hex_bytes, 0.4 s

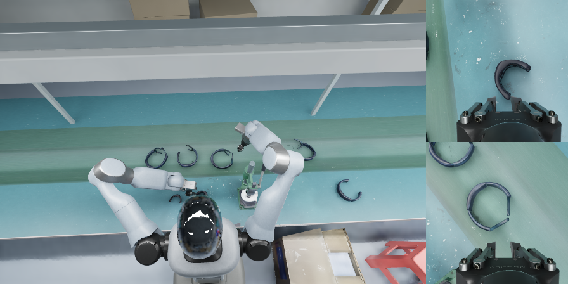R 171 1119 674, -13 98 18, 59 -6 81, 25. L -117 1285 453, 29 94 15, -15 20 -97, 26. Camera 1360, 0 84 55, 100 0 0

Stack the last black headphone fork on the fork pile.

800800800800800800BF45758B67D473C6E079BBF3
